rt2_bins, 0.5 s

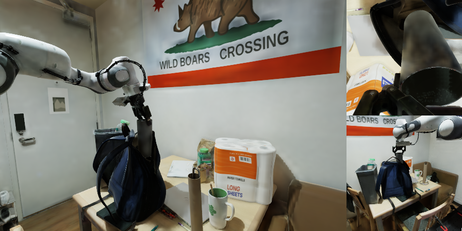R 777 68 434, 33 -7 -94, 21 98 -1, 81. Camera 223 -619 574, 74 66 -11, 66 -75 -1

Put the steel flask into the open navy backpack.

0 128 128 104 128 128 128 136
